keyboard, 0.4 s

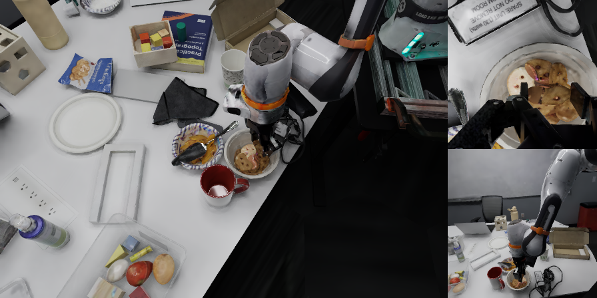R 105 707 373, 8 100 -2, 48 -5 -88, 50. Camera 785, 1 89 46, 100 -1 0

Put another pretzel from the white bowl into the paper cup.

> x1
